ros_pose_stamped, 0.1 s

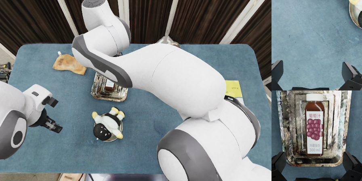R 620 128 166, -8 1 -100, -10 -100 0, 85. L 343 322 186, 0 0 -100, -46 -89 0, 85. Camera 228 -14 854, 37 1 -93, 5 -100 1
right_pose: {position: {x: 0.6202, y: 0.1275, z: 0.1660}, orientation: {x: -0.998, y: 0.049, z: 0.039, w: 0.001}}
right_gripper: {position: 0.0846}
left_pose: {position: {x: 0.3433, y: 0.3217, z: 0.1857}, orientation: {x: 0.971, y: -0.238, z: -0.001, w: 0.000}}
left_gripper: {position: 0.0850}

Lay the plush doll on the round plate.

finished: true
